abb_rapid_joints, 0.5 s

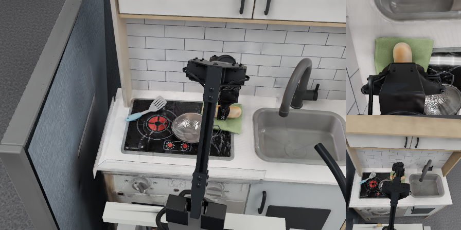R joints -6 33 4 2 53 81, 374 -41 87, -1 0 -100, -100 -1 1, 31. Camera -405 -10 900, 68 9 -73, 12 -99 -1
MoveAbsJ [-6.5,33.2,3.9,1.6,52.9,81.2], vmax, fine, tool0;
g_MoveTo 31.1;

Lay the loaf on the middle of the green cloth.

MoveAbsJ [-6.9,33.2,3.7,1.3,52.7,81.4], vmax, fine, tool0;
g_MoveTo 0.0;
